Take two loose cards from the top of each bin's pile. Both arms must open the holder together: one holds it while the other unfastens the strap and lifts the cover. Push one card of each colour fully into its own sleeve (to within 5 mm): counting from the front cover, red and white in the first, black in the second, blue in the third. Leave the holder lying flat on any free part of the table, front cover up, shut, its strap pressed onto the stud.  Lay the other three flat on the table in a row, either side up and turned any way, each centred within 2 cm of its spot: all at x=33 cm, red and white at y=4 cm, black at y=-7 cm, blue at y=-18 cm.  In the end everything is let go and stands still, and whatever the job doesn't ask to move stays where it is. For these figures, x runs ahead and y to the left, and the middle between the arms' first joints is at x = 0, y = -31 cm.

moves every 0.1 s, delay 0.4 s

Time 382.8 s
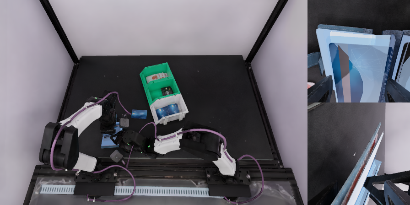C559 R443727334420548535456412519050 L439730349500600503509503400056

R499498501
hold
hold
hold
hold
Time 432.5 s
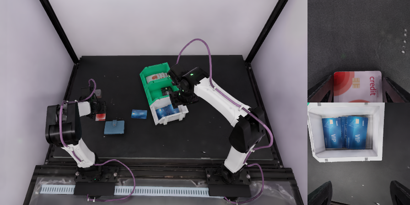C559 R525696367498598519596497526064 L417741389501586550600495507053

L496498506503499503500
L497498504502499502500
L498498502
L498498502
L498498501
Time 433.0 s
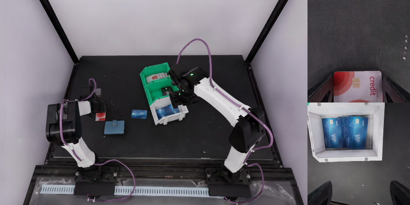C559 R525696367498598518596497526064 L416741391500586552600495507053

L498498501
L499494499500500501500
L500489496498500500500
L500485496
L501480496
L505470504
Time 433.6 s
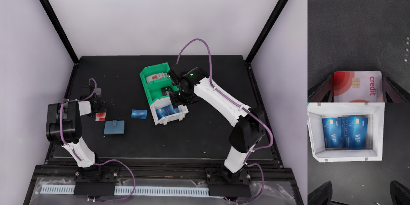C559 R525696367498598518596497526064 L416741392499585552600497508053

L509460514502500501500
L515455524504500501500
L518455527505499501500
L523463526503497500500
L525469527503495499500
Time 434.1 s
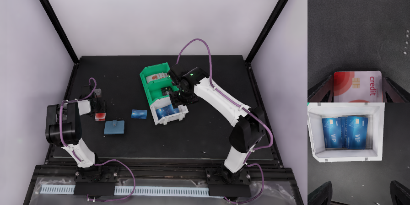C559 R525696367498598518596497526064 L417739390499588548600497507053

L519479519501495498500
L520488518499494498500
L521493519498493499500
L518492517499494499500
L523489522500494499500
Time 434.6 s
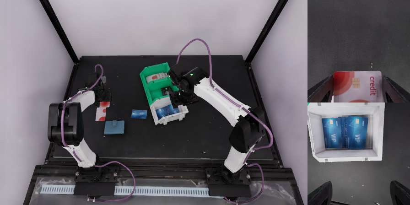C559 R525696367498598518596497526064 L426726402499584554600498505053

L524488522500493499500
L518489520501493500500
L522489522501493500500
L524490521500493499500
L517489519500493499500
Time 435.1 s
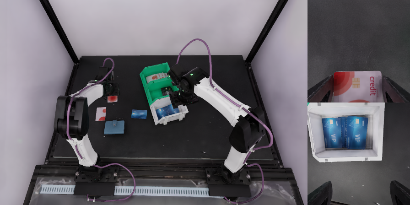C559 R525696367498598518596497526064 L435725409497585552600497509053

L521488522500494499500
L522489520499493500500
L518489518500494500500
L522490519500494500500
L523491518499493500500
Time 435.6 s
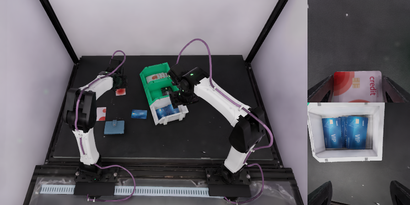C559 R525696367498598518596497526064 L445723419495585553599497514053

L517490517499493500500
L519490518500494500500
L516491512498494501500
L516490515499494501500
L510491510499495501500
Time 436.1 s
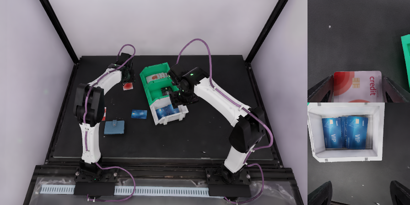C559 R525696367498598518596497526064 L455722428493585553598496518053

L507493505499495501500
L504493503498495501500
L505491507500495501500
L507491506500496501500
L506493503499497501500
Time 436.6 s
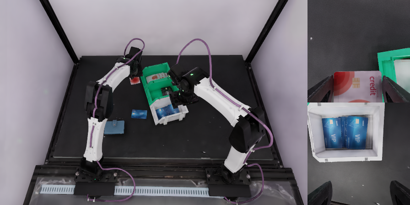C559 R525696367498598518596497526064 L463720435492585553598496521053

L504493503499497501500
L503492503499497501500
L503492503500497501500
L502493502500497501500
L500493499
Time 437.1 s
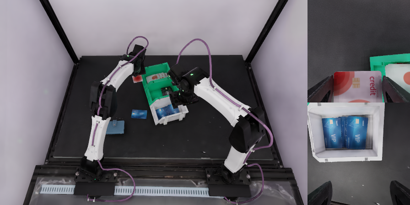C559 R525696367498598518596497526064 L467720438490585552597496524053

L498493498
L497493498
L497492499
L497492500
L498492500
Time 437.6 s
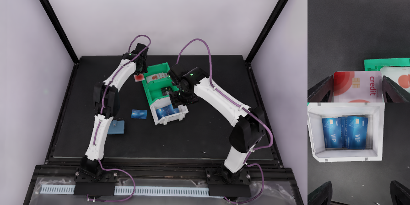C559 R525696367498598518596497526064 L468720440490585551597496525053

L499493501
L499497500
hold
hold
hold
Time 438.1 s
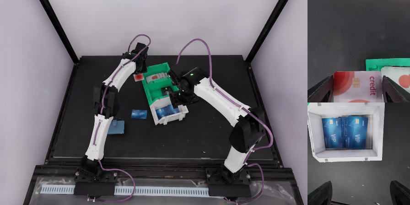C559 R525696367498598518596497526064 L468719439488585551596497527053

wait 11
L513499503502500499500
L525500506504500498500
L535501508506500498500
L539509507505500498500
L536515507505498498500
L531515509505497497500
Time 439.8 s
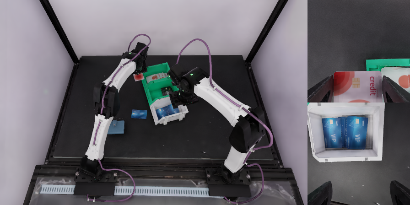C559 R525696367498598518596497526064 L469717440488584553596496527053

L524515510506496497500
L522514511507496496500
L517517511506497495500
L515520511505497495500
L510526509502498494500
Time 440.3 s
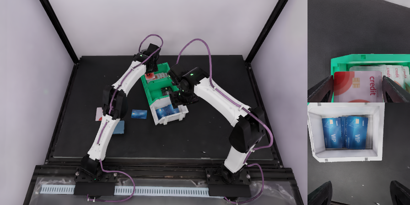C559 R525696367498598518596497526064 L485718442493580559596491525053

L506534506498499495500
L503538503495500495500
L503539502494501494500
L503532501494501495500
L502529501494501494500
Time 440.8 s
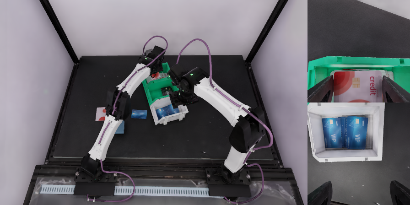C559 R525696367498598518596497526064 L491719445496576565595483526053

L500527501494501494500
L499523502495501494500
L497520503496501494500
L495520504497500495500
L494520504497500496500
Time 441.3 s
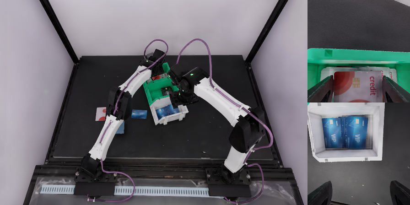C559 R525696367498598518596497526064 L493727444499579561595481526053

L494522502496500497500
L494523502496500497500
L494522501496500497500
L494522501496499498500
L493522501496499499500
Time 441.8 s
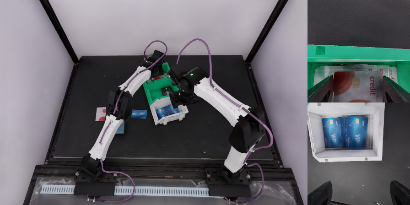C559 R525696367498598518596497526064 L494730445503580560594477525053

L493521501496499499500
L493519501497500499500
L494516501497500499500
L494513502
L496510501
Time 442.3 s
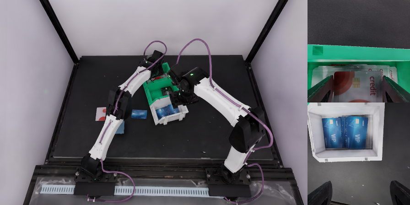C559 R525696367498598518596497526064 L495731445505581559594476525053

L499507500
L501502499
L502499499
L502500499
L501498499
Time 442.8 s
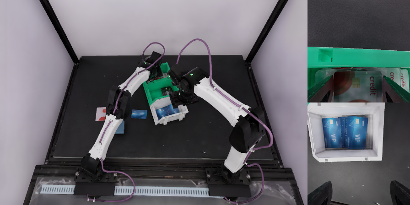C559 R525696367498598518596497526064 L492735445505582557594477526053

L501497500
L501497500
L501497500
L501497500
L501497500
L501497500
L501497500
L501497500
L501497500
L501497500
L500497500
L500497500
L501497500500499500514
L501497500500499500506
L501498501
L499503500
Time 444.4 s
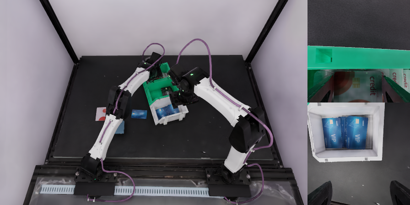C559 R525696367498598518596497526064 L492736445505582556594476526053

L498502498500499501500
L498499498501499502500
L498492498503498505500
L498482498506497507500
L497472498507497509500
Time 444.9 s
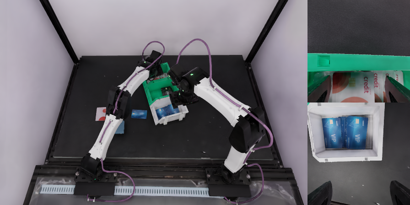C559 R525696367498598518596497526064 L493733446506581558593475526059

L495463497509497510500
L487455496506498510500
L479448495505499510500
L465452492500500510511
L457459489497501510511
